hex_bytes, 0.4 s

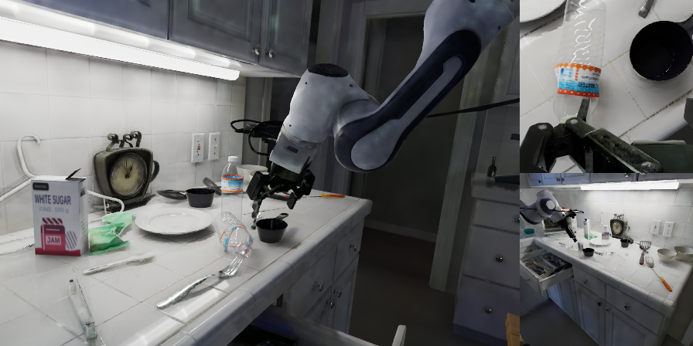R 44 230 759, -21 88 42, 89 0 45, 85. Camera 341, 1 19 98, 100 -7 0

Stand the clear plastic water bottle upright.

83B5BD8DB7CA805862000
